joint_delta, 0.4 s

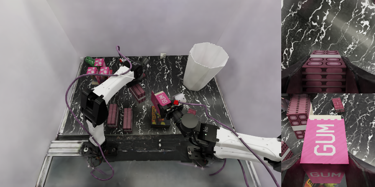R joints 72 53 33 10 44 8, 202 -51 246, 88 46 -11, 46 -89 -2, 54. L joints -36 109 102 -66 -34 -63, 378 135 174, 50 34 -80, 56 -83 0, 48. Camera -103 45 850, 51 4 -86, 3 -100 -2

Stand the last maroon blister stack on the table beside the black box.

R376456595372365467459 L487473447540500517456
